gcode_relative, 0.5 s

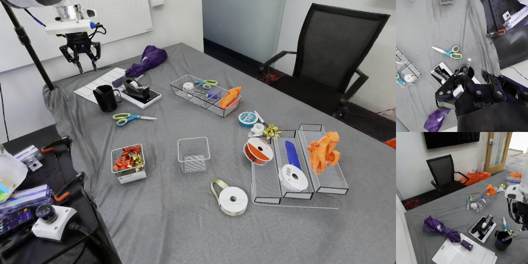R 380 211 227, -8 -12 -99, -91 42 2, 50. Camera 261 -711 615, 41 62 -67, 81 -59 -5

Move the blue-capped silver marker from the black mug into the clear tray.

G91 G1 X-0.4 Y0.5 Z-5.6
